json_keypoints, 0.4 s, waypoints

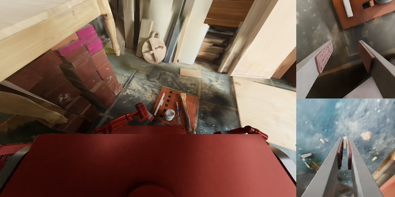R 233 -644 43, -1 9 -100, -7 99 9, 6. L 398 13 180, 16 -15 -98, -68 -73 0, 45. Base. Camera 115 2 928, 53 0 -85, 0 -100 0
{"right": {"points": [234.8, -655.1, 162.4, 234.1, -657.1, 41.7, 232.2, -630.8, 44.2]}, "left": {"points": [378.6, 30.5, 297.5, 375.3, -10.8, 180.3, 419.9, 36.9, 180.4]}, "base": [0.0, 0.0, 0.000]}

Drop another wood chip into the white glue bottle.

{"right": {"points": [351.0, -528.3, 235.9, 350.8, -521.8, 115.7, 340.0, -505.1, 118.3]}, "left": {"points": [378.7, 30.4, 297.6, 375.3, -10.8, 180.2, 420.0, 37.0, 180.4]}, "base": [0.0, 0.0, 0.001]}
